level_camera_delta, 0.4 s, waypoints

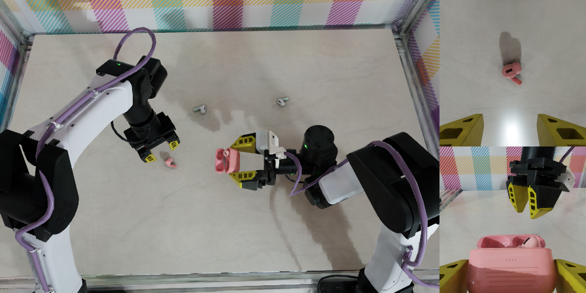R 29 708 293, -100 7 4, 4 1 100, 60. L -140 738 332, 19 97 -16, 85 -9 51, 40. Camera 812, -1 91 42, 100 1 0

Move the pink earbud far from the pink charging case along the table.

R500500500500500500459 L496484502511543479501
